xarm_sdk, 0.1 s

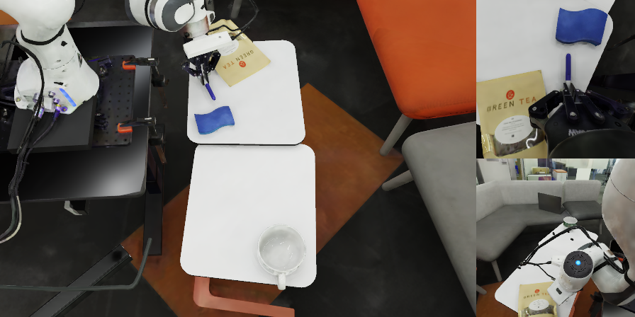R 352 113 29, 10 -33 -94, -94 -35 3, 10. Camera 400 -722 1098, 3 45 -89, 100 -7 0
arm.set_servo_cartesian([352.2, 112.8, 28.7, 178.4, -19.9, -68.9])
arm.set_gripper_position(98)

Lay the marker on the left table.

arm.set_servo_cartesian([357.3, 118.7, 26.2, 179.9, -19.2, -69.8])
arm.set_gripper_position(252)
